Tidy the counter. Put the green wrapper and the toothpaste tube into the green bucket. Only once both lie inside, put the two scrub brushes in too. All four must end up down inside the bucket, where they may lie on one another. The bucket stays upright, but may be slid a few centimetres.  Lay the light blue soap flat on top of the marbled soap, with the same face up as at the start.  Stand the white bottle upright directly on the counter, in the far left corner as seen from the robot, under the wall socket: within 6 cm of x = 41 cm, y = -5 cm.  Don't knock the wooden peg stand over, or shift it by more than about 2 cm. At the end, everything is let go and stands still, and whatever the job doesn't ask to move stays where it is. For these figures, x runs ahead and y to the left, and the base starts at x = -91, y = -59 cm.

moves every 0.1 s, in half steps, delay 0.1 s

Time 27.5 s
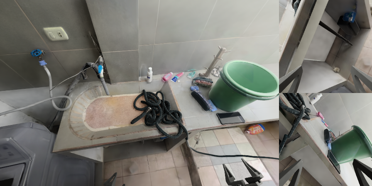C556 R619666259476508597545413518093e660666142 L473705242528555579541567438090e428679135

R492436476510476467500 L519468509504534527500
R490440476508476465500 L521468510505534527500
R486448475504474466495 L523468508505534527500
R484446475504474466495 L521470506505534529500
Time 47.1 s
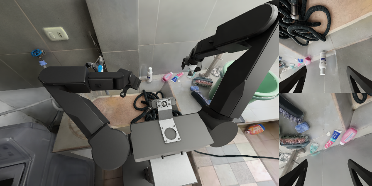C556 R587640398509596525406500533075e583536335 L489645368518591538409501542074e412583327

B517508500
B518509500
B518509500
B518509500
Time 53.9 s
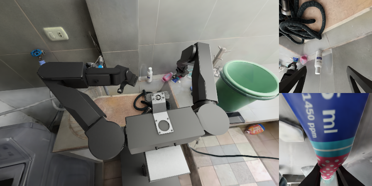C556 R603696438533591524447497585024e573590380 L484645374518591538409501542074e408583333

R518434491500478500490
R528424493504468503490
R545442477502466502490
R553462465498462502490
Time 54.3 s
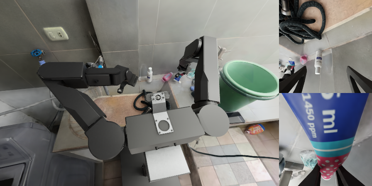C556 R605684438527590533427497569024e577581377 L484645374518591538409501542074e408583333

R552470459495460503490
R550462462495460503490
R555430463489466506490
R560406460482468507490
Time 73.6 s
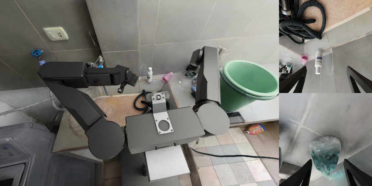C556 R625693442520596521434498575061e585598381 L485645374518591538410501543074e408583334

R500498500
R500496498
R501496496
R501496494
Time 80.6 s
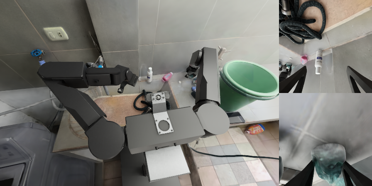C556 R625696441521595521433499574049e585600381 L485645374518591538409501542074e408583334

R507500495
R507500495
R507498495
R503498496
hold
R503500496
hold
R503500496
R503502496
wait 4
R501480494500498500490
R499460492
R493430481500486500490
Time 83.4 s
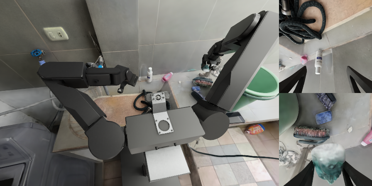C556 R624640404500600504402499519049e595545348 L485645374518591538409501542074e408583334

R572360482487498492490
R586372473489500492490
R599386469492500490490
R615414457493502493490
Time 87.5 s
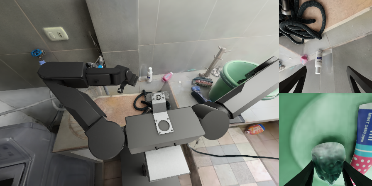C556 R682691370511599502402510518049e639582343 L485645374518591538409501542074e408583334

R500498500500500500514
R500498502500500500513
R499494506
R499494506
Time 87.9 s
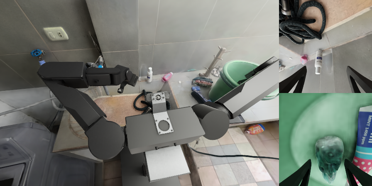C556 R682692370510599501402510518061e639582342 L485645374518591538409501542074e408583334

R499494506
R499494506
R499470506498500500500
R501444506494500501500
R499404518492500501500
R497380528492500501500
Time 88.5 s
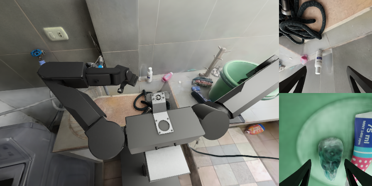C556 R682684368509599494402510518061e636578342 L485645374518591538409501542074e408583334

R498362532492500499500
R496358532494502499500
R490356535
R483356538503502496500
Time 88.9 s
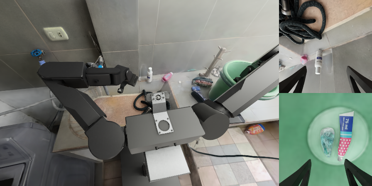C556 R679659372507599486402510517061e629564341 L485645374518591538409501542074e408583334

R471360540505504497500
R462366544509504495500
R447374548515510497500
R434382549516516499500
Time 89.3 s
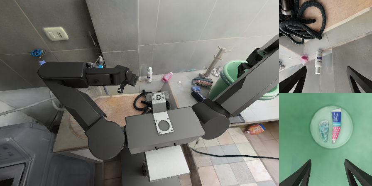C556 R673634380509599490404512524061e618552338 L485645374518591538409501542074e408583334

R421408545514526502505
R419428547513536504505
R424452537507538505507
R433468533505538505505
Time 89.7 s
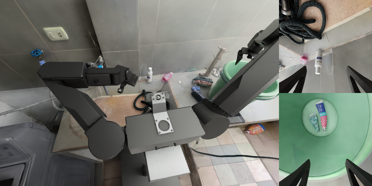C556 R660617389506600498414506550067e606543338 L485645374518591538409501542074e408583334

R440486528503540505507
R441498524503540507505
R445502523503540507506
R447502523503540505500
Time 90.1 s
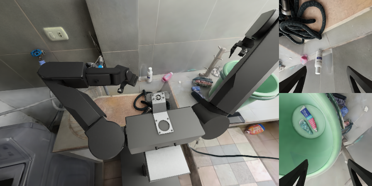C556 R650615395501600501434500575074e597541341 L485645374518591538409501542074e408583334

R451506524504540503507
R449506524503540505505
R451512522503540505507
R453512526504540501500
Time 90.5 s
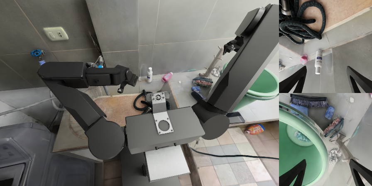C556 R642616399499600505462495592082e590541345 L485645374518591538409501542074e408583334

R452516528506540501506
R452516532508540499500
R454528530508540499506
R452538532507540497500
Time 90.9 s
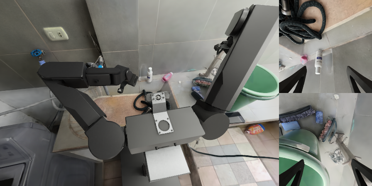C556 R633621404500599512494488599089e583544351 L485645374518591538409501542074e408583334

R452574530507534497500
R455602527507528495500e477532539
R475630506498526500500e500544545
R482642499497520506500
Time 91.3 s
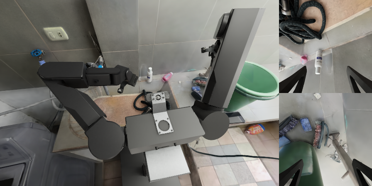C556 R625636413506598520516479597091e578551358 L484645374518591538409501542074e408583334

R511638498495520503500
R517626493493518503500
R526600503498514502500
R527582507500512502500e537558531
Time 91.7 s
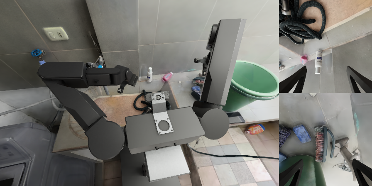C556 R628661413508598517527482594091e581563368 L484645374518591538409501542074e408583334

R526558513502510502500e535546520
R520548514502508502500
R512526510
R501510508
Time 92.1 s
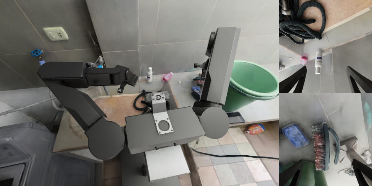C556 R633671415509598516532482593091e585571372 L485645374518591538409501542074e408583334

R499496506
R499496506
R499498506
R499498506
R499498504
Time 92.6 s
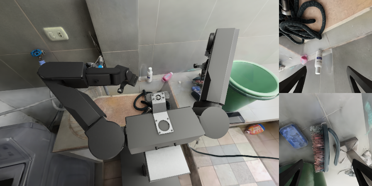C556 R633671415509598517532481593091e585572372 L485645374518591538409501542074e408583334

hold
hold
R504520503500500502500
R509540506497500504500
R513558504493500503500
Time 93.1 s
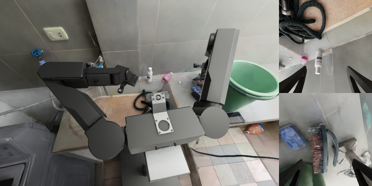C556 R633674417508598517532481593091e587575373 L485645374518591538409501542074e408583334

R514560502494500501500
R508548510
R505542509
R505538507
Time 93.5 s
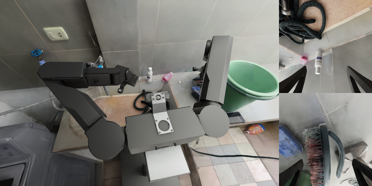C556 R635684418508599515533484593091e589584376 L485645374518591538409501542074e408583334

R506538503
R506534503498500502500
R506530503
R506524503e516518501
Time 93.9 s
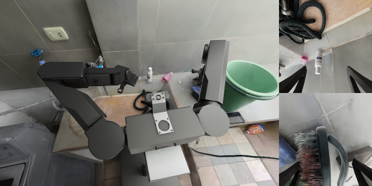C556 R636690419507599514533485593091e590590378 L485645374518591538409501542074e408583334

R504520503e516512499
R500512500
R503506496
R501502496498498498460
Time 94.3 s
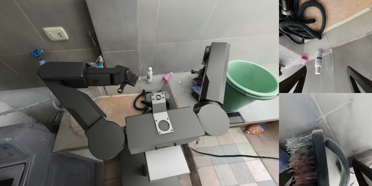C556 R636692420505599515534484593091e592592378 L485645374518591538409501542074e408583334

R501502496498498498460
R499502494496498499460
R499504494496498499460
R500502498498498500460
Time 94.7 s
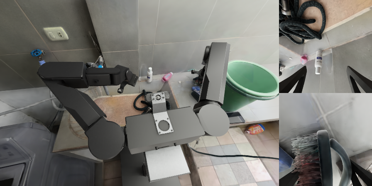C556 R636692419506599514534485593072e592592378 L485645374518591538409501542074e408583334

R500502498498500500460
hold
hold
hold
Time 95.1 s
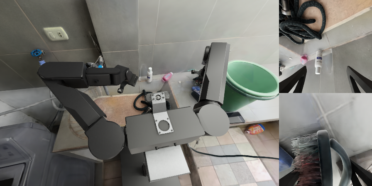C556 R637692419506599514533485593072e592591378 L485645374518591538409501542074e408583334

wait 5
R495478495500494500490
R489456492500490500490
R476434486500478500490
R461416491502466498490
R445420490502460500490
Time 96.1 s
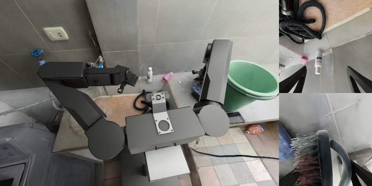C556 R634684418505599515518484597066e590584376 L485645374518591538409501542074e408583334

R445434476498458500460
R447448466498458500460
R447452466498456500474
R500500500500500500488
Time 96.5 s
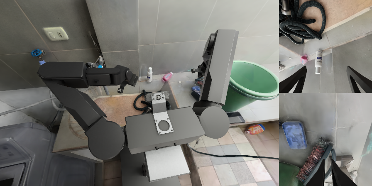C556 R625675414502599516484485598000e586573373 L485645374518591538409501542074e408583334

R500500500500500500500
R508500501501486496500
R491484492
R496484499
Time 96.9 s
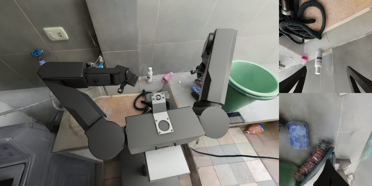C556 R625676415503599515482485597000e584572372 L485645374518591538409501542074e408583334

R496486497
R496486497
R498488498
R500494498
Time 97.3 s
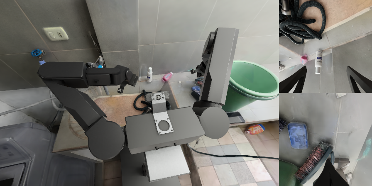C556 R625675415503599516483485597000e584571372 L485645374518591538409501542074e408583334

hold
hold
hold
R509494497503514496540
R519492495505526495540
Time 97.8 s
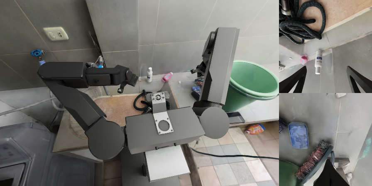C556 R625674415503598517488483598008e584570371 L485645374518591538409501542074e408583334

R532490489506536491540
R539490489510546488540
R542494481507548485540
R540496479505550485537
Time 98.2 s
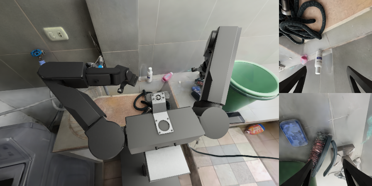C556 R632672413517596521518476596072e585569371 L485645374518591538409501542074e408583334

R535500484502542486520
R531502485502534488507
R524504490502526490500
R520506491497518491500
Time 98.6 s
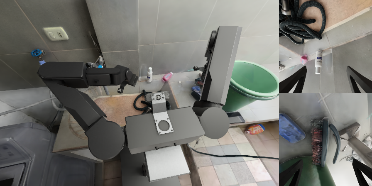C556 R639671411530594518542470586092e585569371 L485645374518591538409501542074e408583334

R509508494497510495500
R504508499
R502504502
R502504502
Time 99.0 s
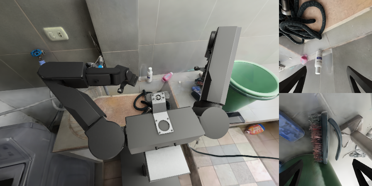C556 R640672409531594515546471584092e585570371 L485645374518591538409501542074e408583334

R502504502
R501502504
R501500504
R501498506
R501498504
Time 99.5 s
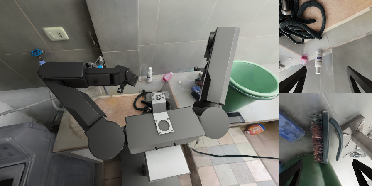C556 R640673410532594515545471584092e584570372 L485645374518591538409501542074e408583334

hold
hold
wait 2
R512516502499500496500
R524534504497500493500
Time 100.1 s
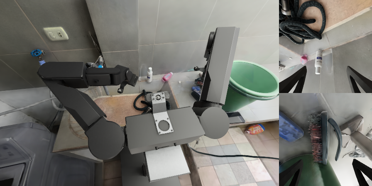C556 R641673410533593515544470585092e584573373 L485645374518591538409501542074e408583334

R528548505497502495500
R525546506499502496500
R523540506
R520540503
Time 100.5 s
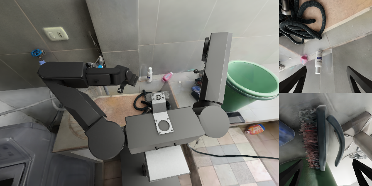C556 R645682412538592513543470585092e585581376 L485645374518591538409501542074e408583334

R517536505
R517534505500502500500
R513528506
R509526506
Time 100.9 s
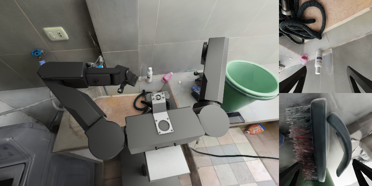C556 R648688413539591513542470585092e587587378 L485645374518591538409501542074e408583334

R510522504
R508520499e525510496
R504512499e523502496
R502504498
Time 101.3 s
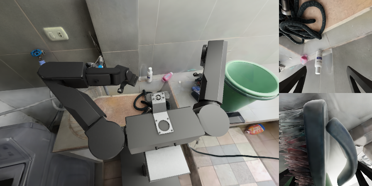C556 R649692413538592513544470585092e589590378 L485645374518591538409501542074e408583334

R504500499500500500460
R502500498500500500460
R502500498502500500460
R502500500502500502460
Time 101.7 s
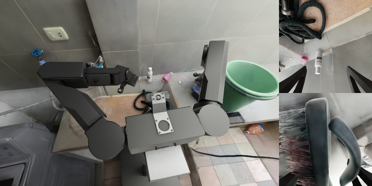C556 R649691414539591514543469585071e590590378 L485645374518591538409501542074e408583334

R501500494500500502460
R503500496500500502460
R501500496
R503498496
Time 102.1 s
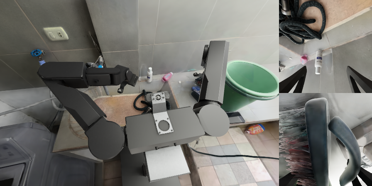C556 R650692414538591513543469585071e590590378 L485645374518591538409501542074e408583334

R501498496
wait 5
R498494498
R496488497
R492476501
R487464506
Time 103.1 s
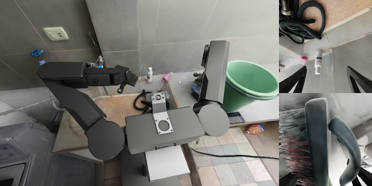C556 R649691413537592512544471585071e590588377 L484645374518591538409501542074e408583333

R486454512
R485452514
R488466512
R492478513
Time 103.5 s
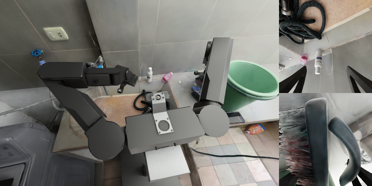C556 R647686413536592513545471584071e590584376 L484645374518591538409501542074e408583333

R494486509
R496486509
R494486511
R496486511
R494488511
R497492508
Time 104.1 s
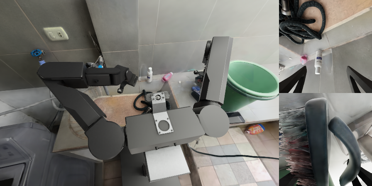C556 R647685414537592513544470585071e589583376 L484645374518591538409501542074e408583333

R499496504
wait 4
R486482501500498500490
R473466503500496500490
R449440503500484502490
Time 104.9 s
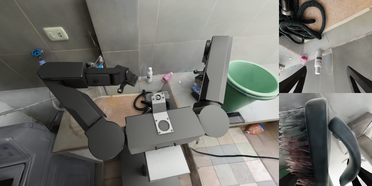C556 R645681414537592514543470585071e586579375 L484645374518591538409501542074e408583333

R437428501498472502490
R430422494497464506490
R428420491497458506490
R435424488497460506490
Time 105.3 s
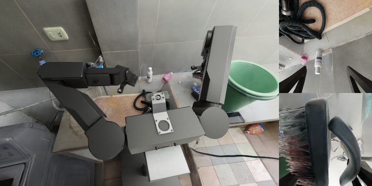C556 R632665416532592522519471594071e580565369 L484645374518591538409501542074e408583333

R437426489495458505490e491420446
R441428489495458505490e502426441
R436426495498458510490
R451418489493458507490
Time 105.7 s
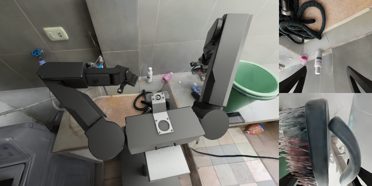C556 R622649415523593528489474596071e577551358 L484645374518591538409501542074e408583333

R459408489491458504490
R483388491494462501490e519438426
R507378485492466499490e532442422
R536380490496478501490
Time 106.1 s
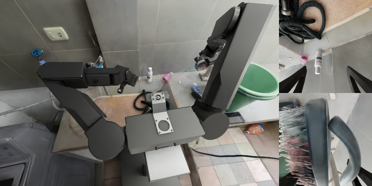C556 R618629409516596522461485591071e577540347 L484645374518591538409501542074e408583333

R565388489494488497490
R589404479493494493490
R600410473495498493490
R611430459495500495490e557490466
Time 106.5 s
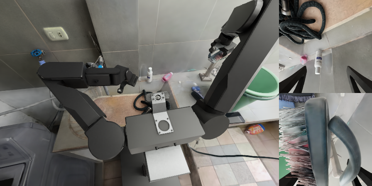C556 R632609403518597516452495588071e582534337 L484645374518591538409501542074e408583333

R614444451495500493490e563494467
R614472443496500497490
R615488437494500497490
R611520435494502499490
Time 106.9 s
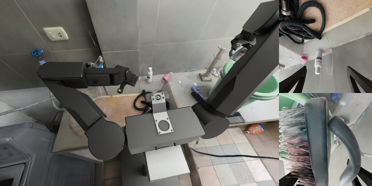C556 R654602392523597510449503586071e593534332 L484645374518591538409501542074e408583333

R609544434494502497490
R583582448496502497490
R558610462498502498490
R521638475
